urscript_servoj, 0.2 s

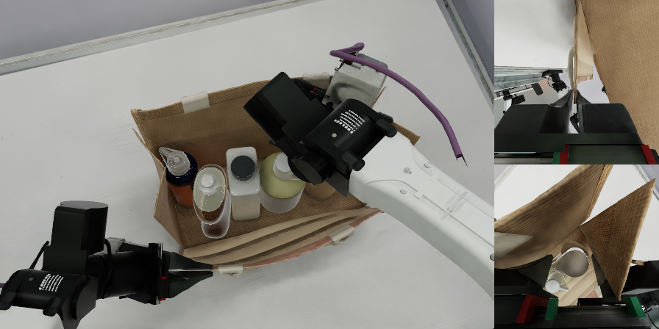R joints 30 109 97 -61 39 64, 397 -174 164, 50 -43 -75, -66 -76 0, 88. L joints -21 93 57 -32 42 -96, 263 53 130, 0 -73 -69, 92 -27 29, 5. Camera 163 4 818, 33 -8 -94, -25 -97 -1
servoj([0.5153, 1.8978, 1.6888, -1.0675, 0.6809, 1.1251]) # right
rq_move(0) # right
servoj([-0.3679, 1.6303, 0.9882, -0.5569, 0.7327, -1.6717]) # left
rq_move(242) # left

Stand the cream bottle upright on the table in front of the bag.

servoj([0.5144, 1.8946, 1.6637, -1.0658, 0.6692, 1.1206]) # right
rq_move(117) # right
servoj([-0.3713, 1.6663, 0.9749, -0.5288, 0.6606, -1.7023]) # left
rq_move(253) # left
